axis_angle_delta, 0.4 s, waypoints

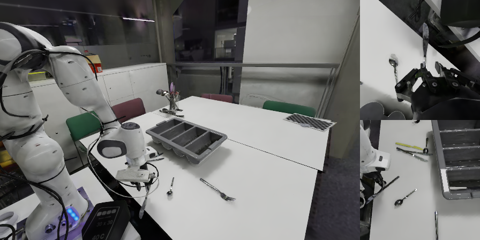R 281 -152 48, -2 1 -100, -63 77 2, 34. Camera 51 -684 650, 63 65 -42, 69 -72 -7

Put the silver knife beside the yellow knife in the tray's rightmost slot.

position: 0.6 -0.5 0.1; rotation: -0.43 -0.73 0.53 1.2; gripper: 3.5
